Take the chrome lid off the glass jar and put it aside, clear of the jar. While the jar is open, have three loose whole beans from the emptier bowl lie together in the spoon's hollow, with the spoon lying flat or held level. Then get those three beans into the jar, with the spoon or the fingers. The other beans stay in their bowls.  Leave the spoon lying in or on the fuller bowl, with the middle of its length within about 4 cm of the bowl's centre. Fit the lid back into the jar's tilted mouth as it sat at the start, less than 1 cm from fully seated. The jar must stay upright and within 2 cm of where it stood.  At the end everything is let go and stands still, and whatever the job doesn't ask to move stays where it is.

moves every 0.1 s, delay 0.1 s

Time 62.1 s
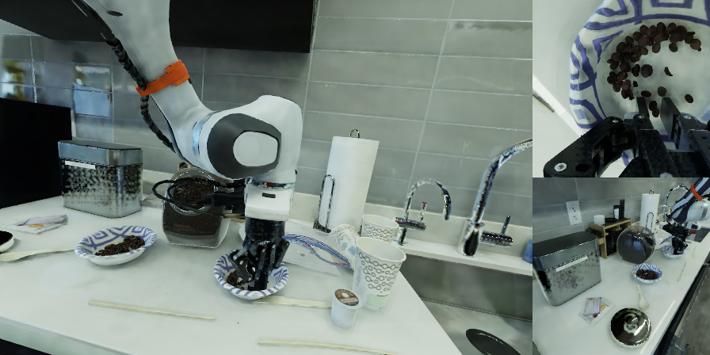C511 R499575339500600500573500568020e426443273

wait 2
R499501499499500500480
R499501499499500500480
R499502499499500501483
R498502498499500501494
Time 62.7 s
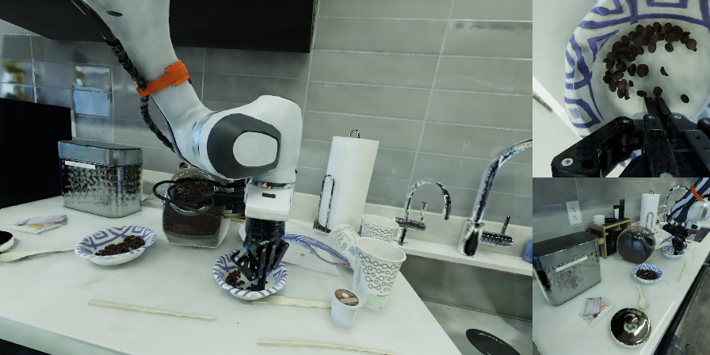C511 R499575339500600501573500568006e426443273

R499502498499500501495
R499502498499500501495
R499502498
R499502498
R499502498
R499502498
R499502498
R499502498
R499502498
R499502498
R499502498
R499502498
R499502498
R499502498
R499501498
R499500498
R499499498
R499499498
R499497498
R499496498
R499492498
R499489498
R499489498
R499489498
R499489498
R499489498
R499489498
R500489499
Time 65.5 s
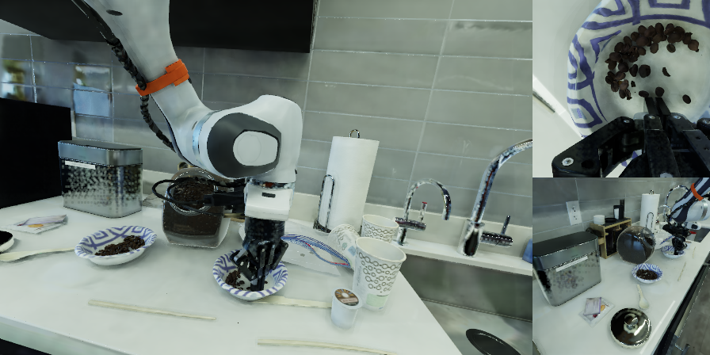C511 R499575339499600500573501568006e426443273

R501491499
R502494499
R502498499
hold
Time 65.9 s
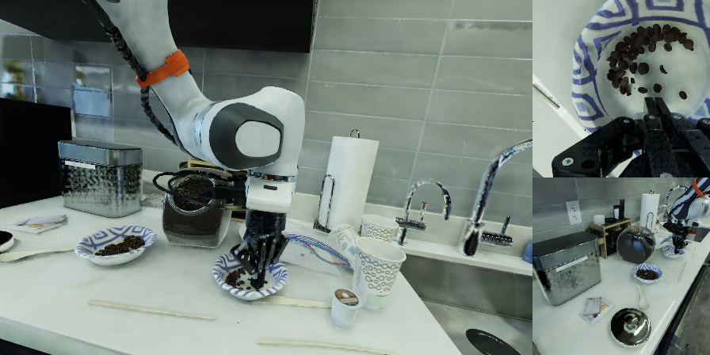C511 R499572339498600500573501568006e426442272

R500503500
R500503500
R500503500
R500503500
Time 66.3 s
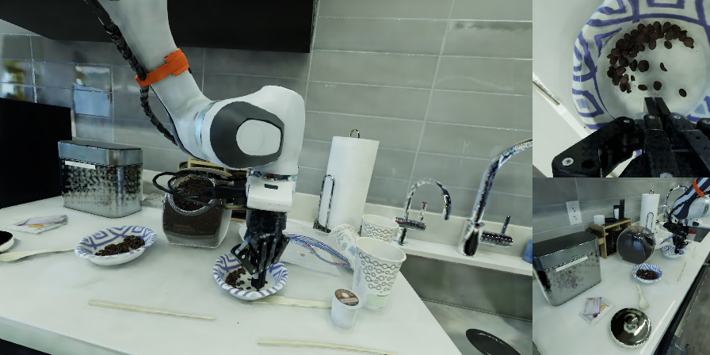C511 R499572339499600500573501569006e426442271

R500503500
R500503500
R500502500
hold
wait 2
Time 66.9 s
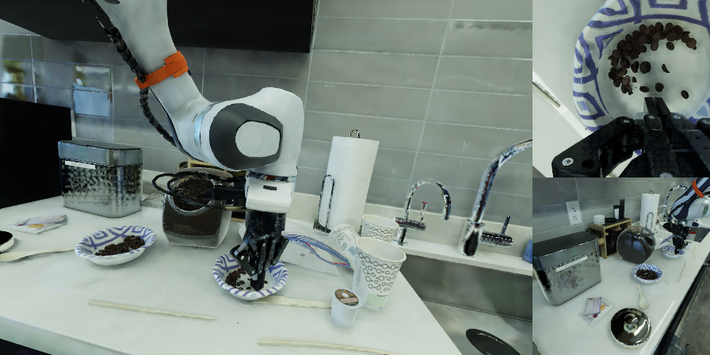C511 R499573339499600499573501568006e426442272

hold
R501487501
R501474501
R496459502
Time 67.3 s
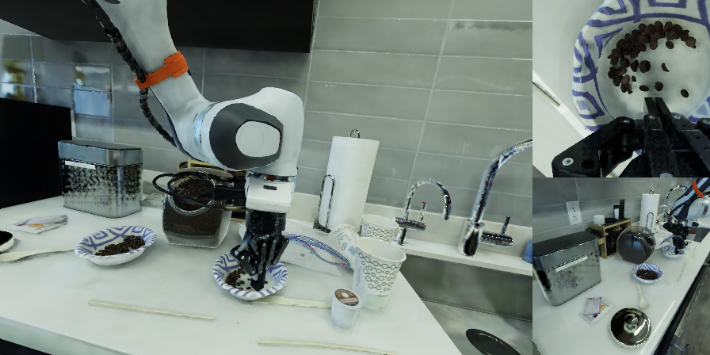C511 R499572339499600499573501568006e425441271

R489447501
R474452501501499501495
R460462500501498501495
R450475499501497502495
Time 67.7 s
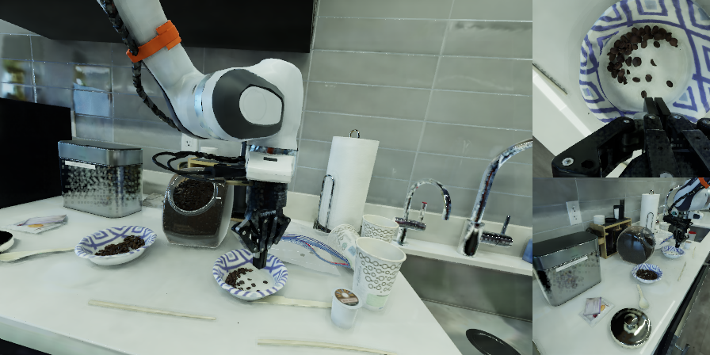C511 R498561340501600499573500568006e423438267

R443488496500496502495
R442495495500496502495
R442497494500496501495
R455497495501497501495
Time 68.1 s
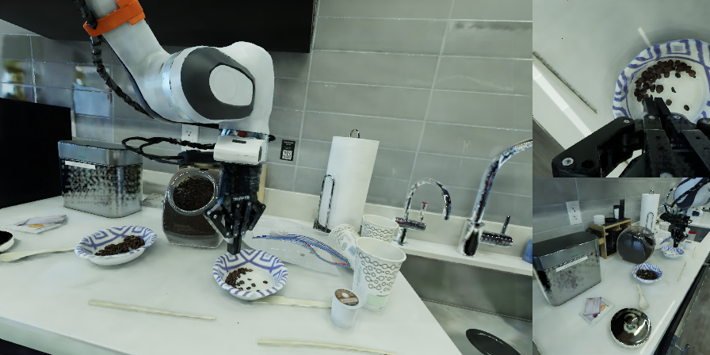C511 R484557341500600498571501571006e418434261

R456497497502497501495
R456497499503497500495
R451498500504497500495
R459497500504497500495
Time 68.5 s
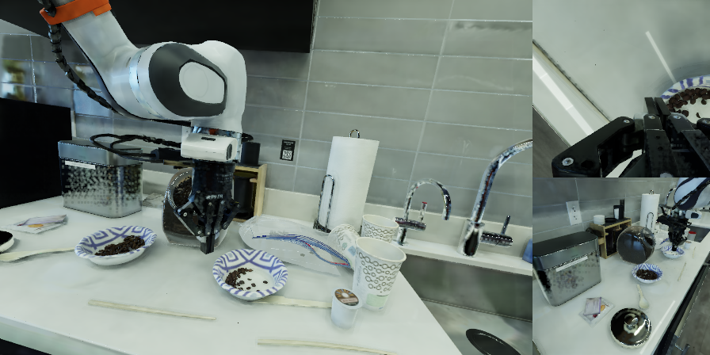C511 R471558341499600496569503573006e415431258

R457497500504497500495
R456497500503497500495
R452497500503497499495
R460497500503497499495
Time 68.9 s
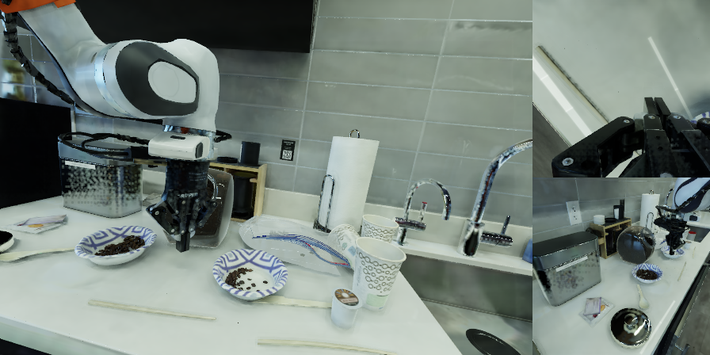C511 R459559341499600497567503574006e412430254

R458497500503497500495
R457497500504497500495
R453497500504496500495
R461497500503497500495
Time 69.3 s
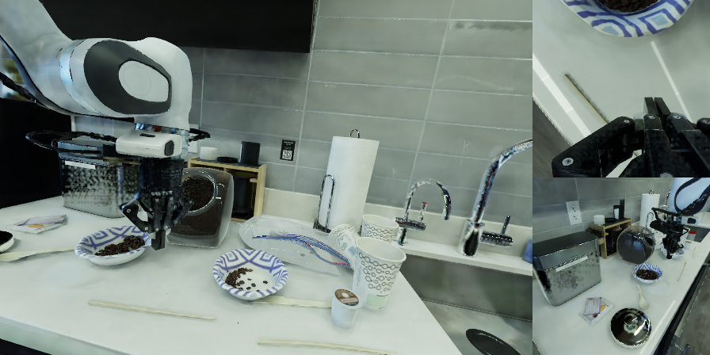C511 R447559342499600497565503576006e410429252

R459497500503497500495
R458497501503497500495
R453498501503497500495
R462497501503497500495
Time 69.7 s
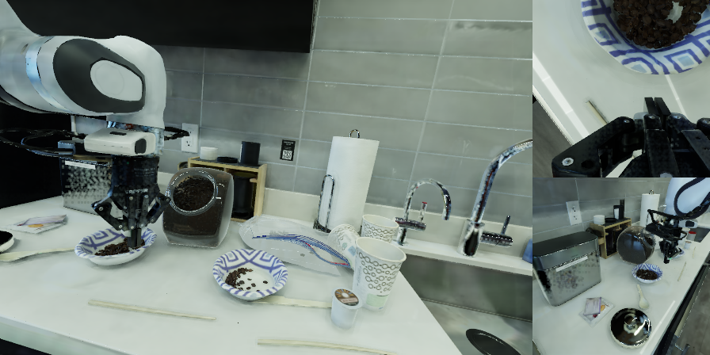C511 R435560342499600497562503578006e408428250

R460497501503497500495
R459497501504497499495
R454498501504497499495
R462498500503497500495
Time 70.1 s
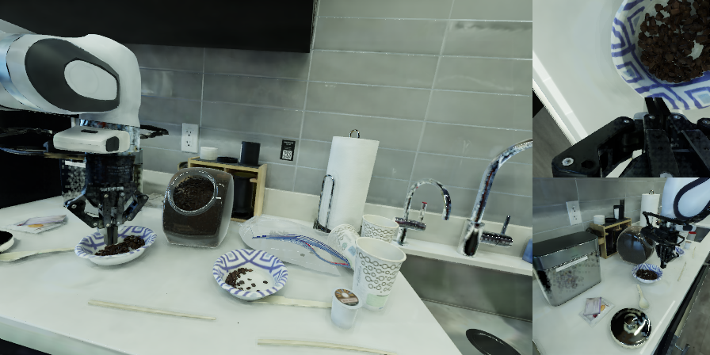C511 R424560343499600497560503580006e406427249

R460498500503497500495
R460498501503497500495
R455498501503497500495
R463498501503497500495
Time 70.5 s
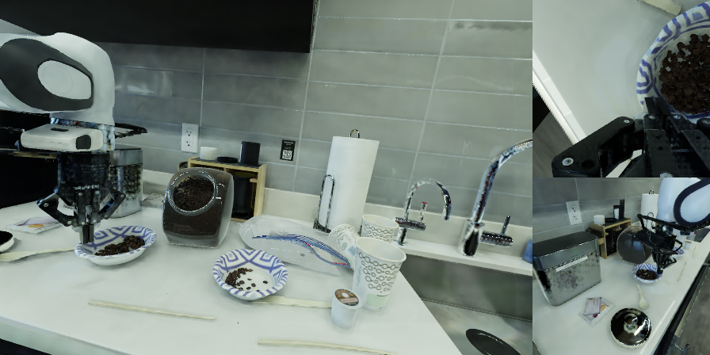C511 R412561343500600497558503581006e404427248

R461498501503497500495
R460498501503497501495
R455499502503497501495
R463499501503498501495
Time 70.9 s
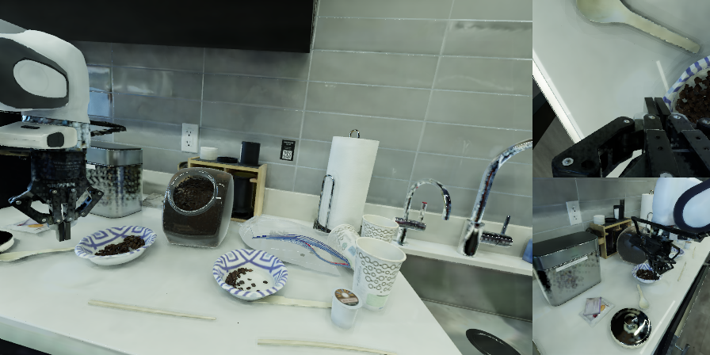C511 R400561344500600497555502583006e402427249

R460500502503498501495
R458501503503497501495
R458502503502497501495
R460507504502497501495
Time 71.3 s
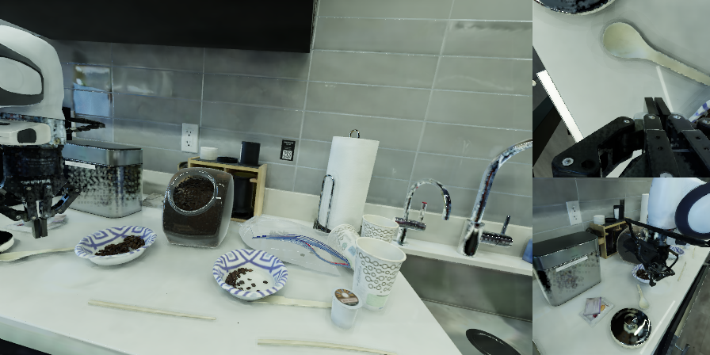C511 R389561344500600498553502585006e400427249

R466511505
R472512507
R481510507
R487511508
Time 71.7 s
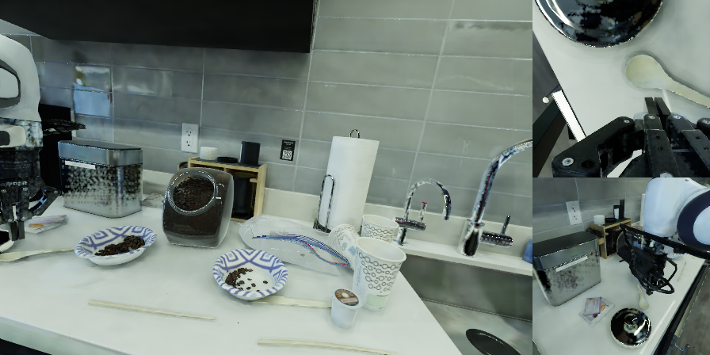C511 R379564343500600498551502586006e398428250

R492511508
R494512508
R494512507
R494511507
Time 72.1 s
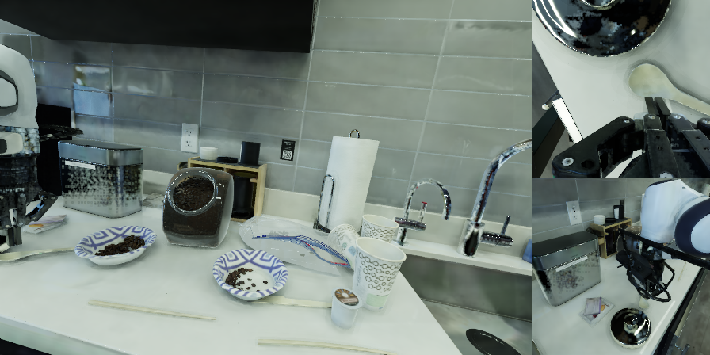C511 R378567343500600498551502586006e397429253

R494510507
R494510506
R494508506
R495505506
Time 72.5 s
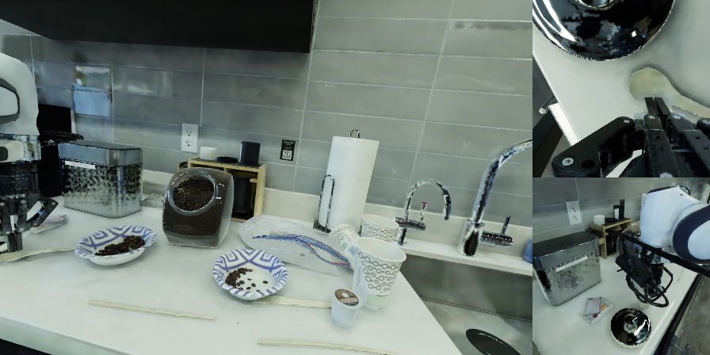C511 R378570343500600498551502586006e397429256

R495502506
R495500506
R495499506
R495499506502499501514
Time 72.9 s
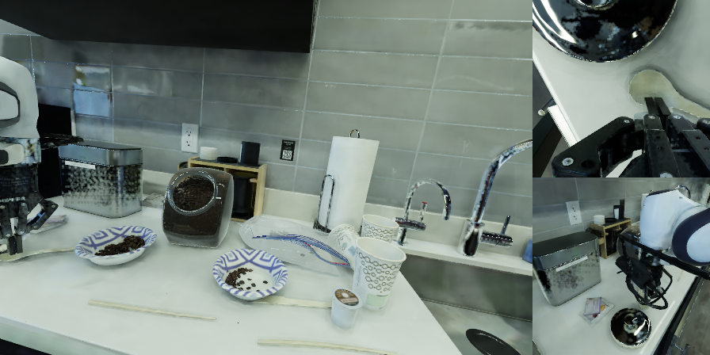C511 R378571343500600498551502586006e396430257

R496500505502499501512
R498500504501499500511
R500501502
hold
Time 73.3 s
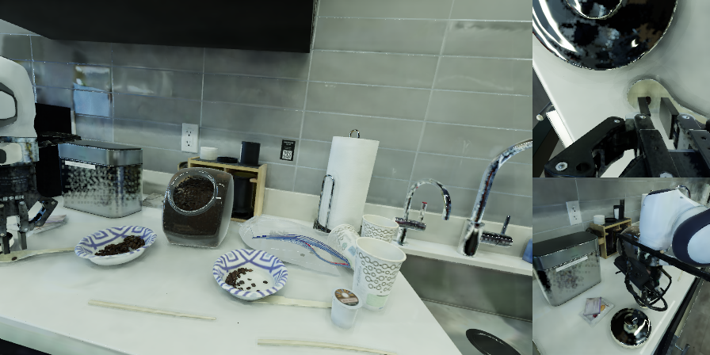C511 R376571345500600500551501586018e396430257

R502501501
R502500501
hold
hold
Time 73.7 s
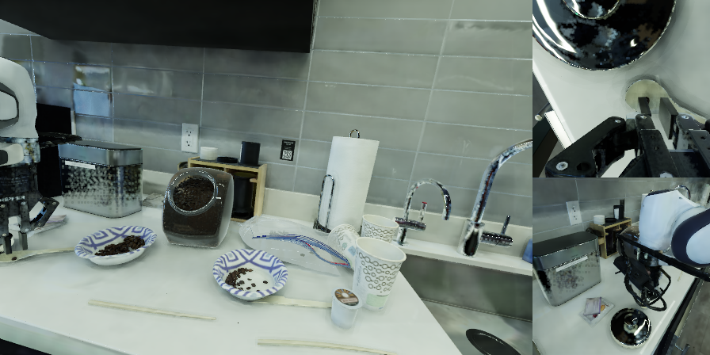C511 R376571345500600500551501586017e396430257

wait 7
R501486499
R501473499
R518462498500495500500
R535455495499491500500
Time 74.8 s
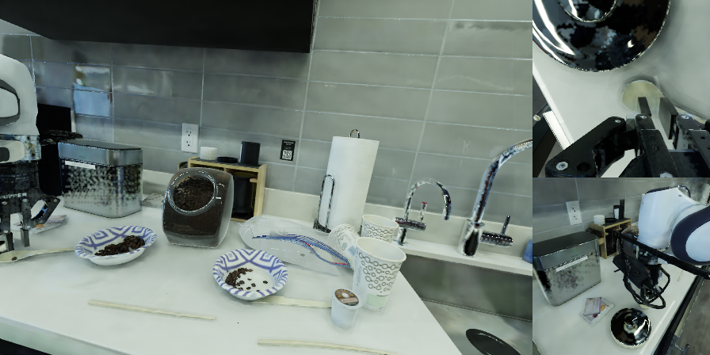C511 R376569346500600500550500586017e397430256

R548464493499487500500
R555475492499486501500
R555488490499485501500
R538496488498488501500
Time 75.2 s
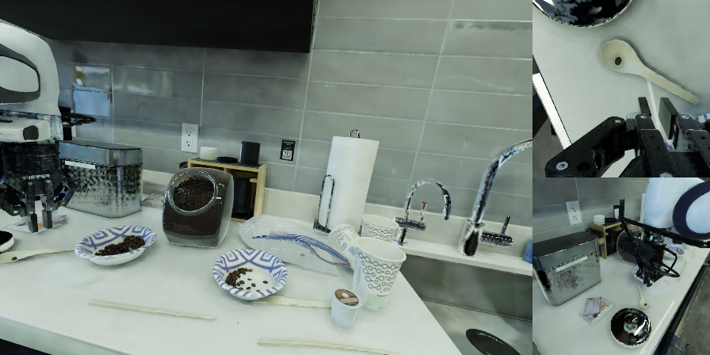C511 R389559348500600501542499591017e399427249

R536499487498488501500
R536499487498487501500
R542498488498485501500
R534497489499488501500
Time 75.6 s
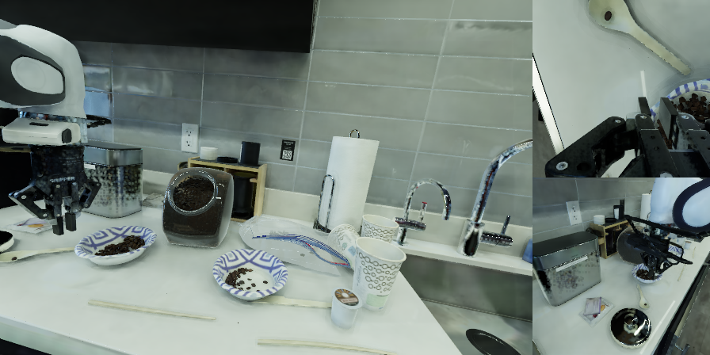C511 R401560347500600501533499594017e402427249

R536497489499488501500
R538497489499487501500
R543497490499486501500
R534497491499488501500
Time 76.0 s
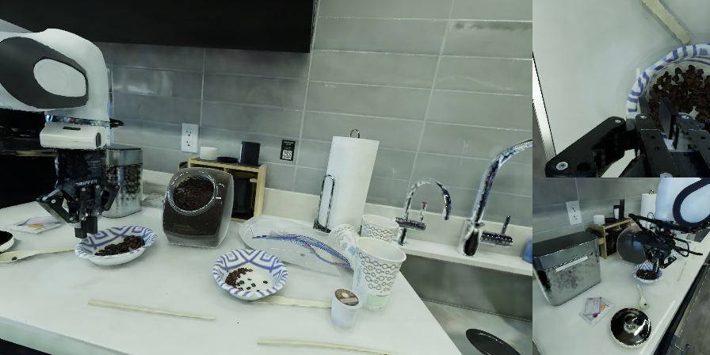C511 R412560347501600501524499597017e404427248

R536497492499488501500
R537497493499487501500
R543497495499485501500
R534497496499488501500
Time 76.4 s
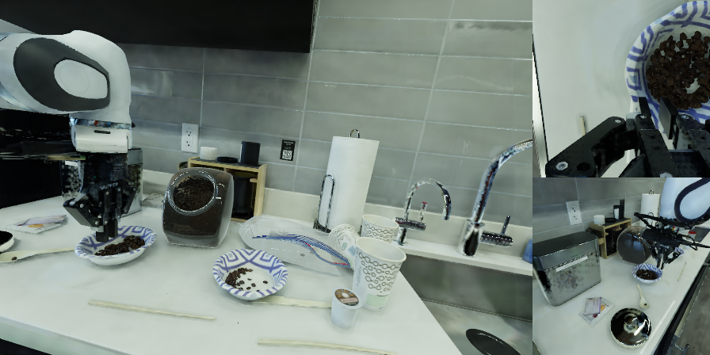C511 R424560345501600501514499599017e405427248

R536498497499488501500
R538500497498487502500
R543501497498486502500
R534501497498489502500
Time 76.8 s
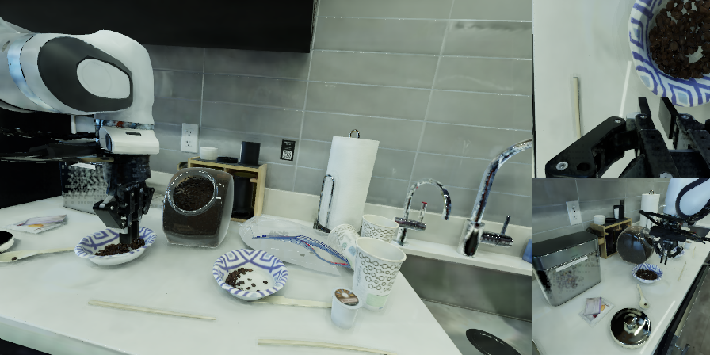C511 R435559345501600501504499600017e407428249

R535501498498489502500
R535501498498488503500
R541501498498486503500
R531501498498489503500
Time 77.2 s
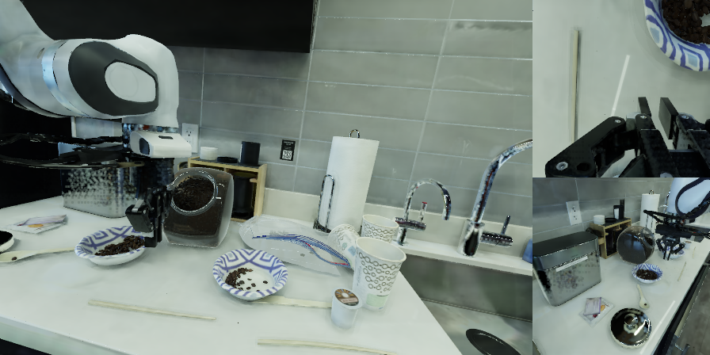C511 R447559344502600501494499600017e410428251

R533501499498489504500
R534501500499488504500
R539500500499486504500
R531500500499489504500
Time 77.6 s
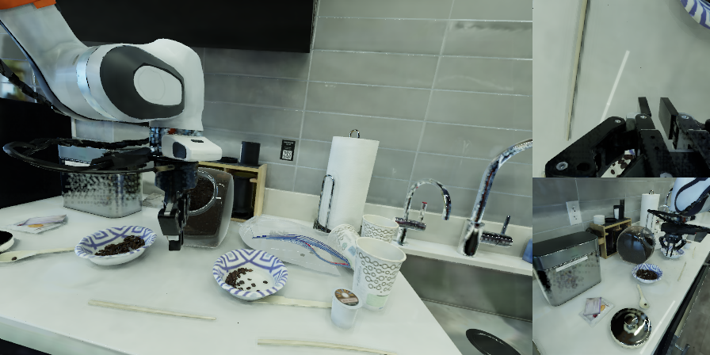C511 R459559344503600500484500599017e412430254

R533501500499489504500
R534501501499488504500
R540501501499487504500
R530501500499490504500
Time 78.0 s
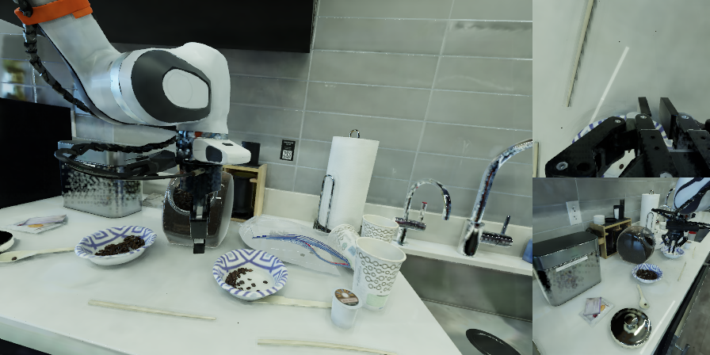C511 R470559344503600500474500597017e415431257

R533501501499489504500
R534501501499488504500
R540500502500486504500
R531500502500489504500
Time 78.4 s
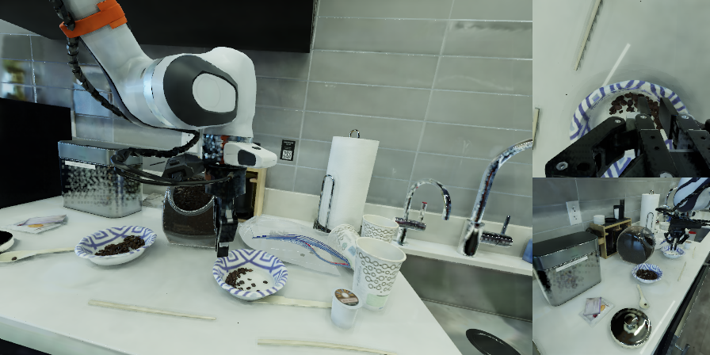C511 R481559343502600500465501594017e418434261

R533504502500489504500
R534507502500488504500
R535509503500487503500
R527517503500490503500
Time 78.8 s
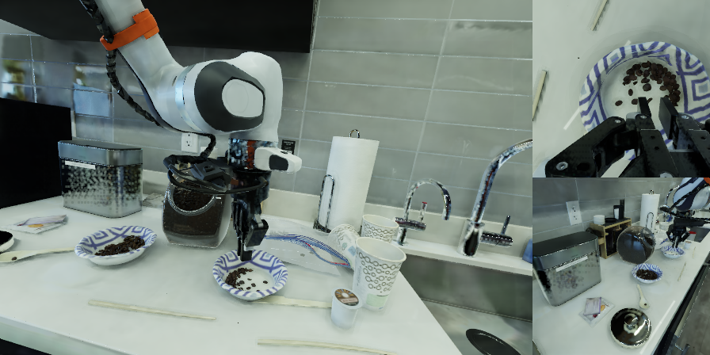C511 R493560343502600500456501590017e422436265

R516522503500493503500
R505524504500495504500
R500519506501496503500
R499516507502496503500
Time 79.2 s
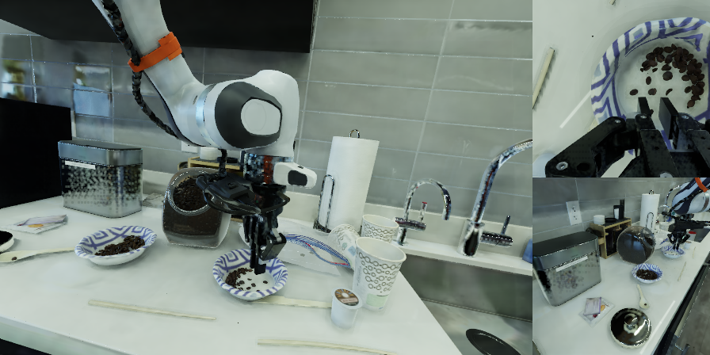C511 R498566342501600498451503587017e426440269

R500512507502497502500
R500510507503497502500
R500507507503498501500
R500507507503498501500
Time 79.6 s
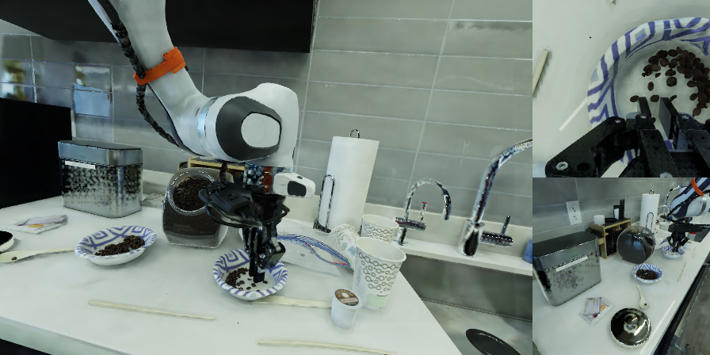C511 R498570342501600497451503587017e427442271

R499507506503498502500
R499509506503498502500
R499509506503498502500
R500506506503498501500
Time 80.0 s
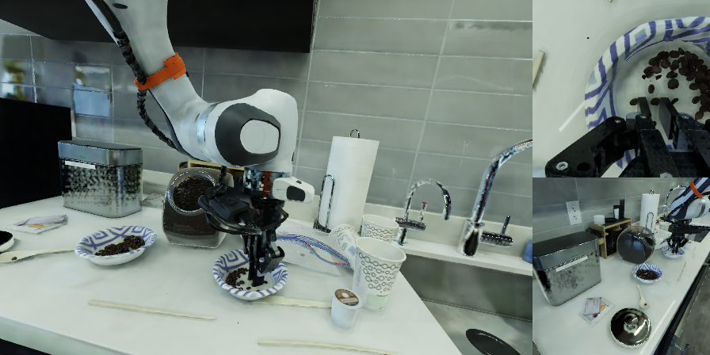C511 R498573342501600497451503587017e427443272

R500504506503498501500
R500501506503498501500
R499500506503498502500
R499499506503498502500
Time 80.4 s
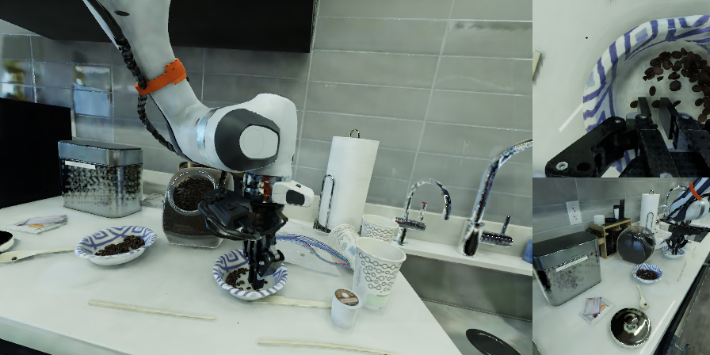C511 R498574342501600497451503587017e428444273

R499499506503498502500
R500500505503498501500
R500500503
hold
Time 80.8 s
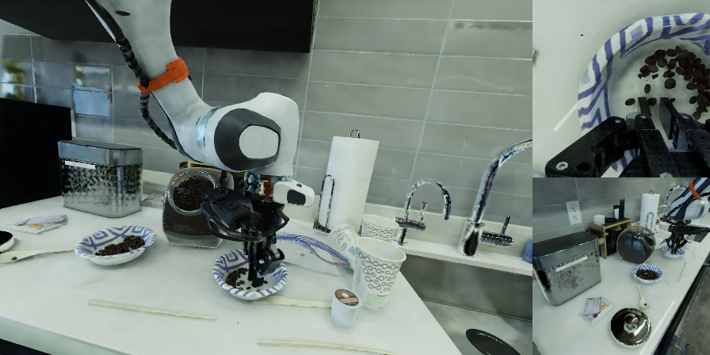C511 R498574343500600499449501586017e428444273

hold
hold
hold
R500502499
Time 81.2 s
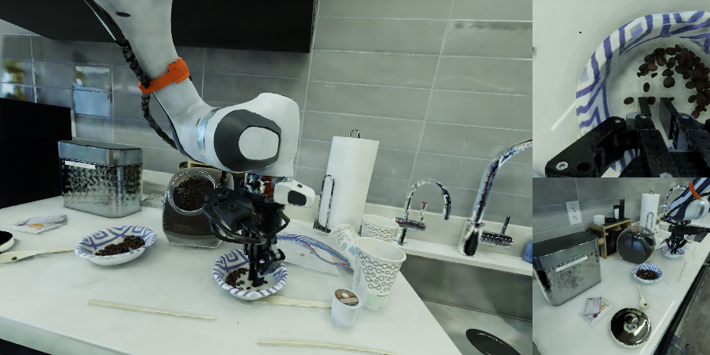C511 R498574344500600500449500586017e428444273

R500503499
R500505498
R500505498
R500506498
R499505498
R499504499
